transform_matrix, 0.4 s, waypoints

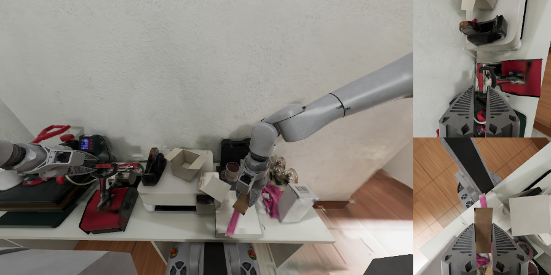R 195 -130 183, -3 4 -100, 63 78 2, 48. L 269 528 314, 64 6 -77, -76 -6 -64, 36. Base. Camera -115 25 703, 84 2 -54, 1 -100 -1
right matrix: -0.777 0.629 -0.030 0.195 0.628 0.777 0.044 -0.130 0.051 0.015 -0.999 0.183; gripper: 0.048
left matrix: 0.080 -0.764 0.640 0.269 -0.997 -0.057 0.056 0.528 -0.007 -0.642 -0.766 0.314; gripper: 0.036
base: 0.000 0.000 0.000

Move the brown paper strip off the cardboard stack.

right matrix: -0.775 0.632 -0.027 0.179 0.631 0.775 0.033 -0.155 0.042 0.009 -0.999 0.130; gripper: 0.044
left matrix: 0.077 -0.766 0.638 0.267 -0.997 -0.056 0.054 0.528 -0.005 -0.640 -0.768 0.314; gripper: 0.037
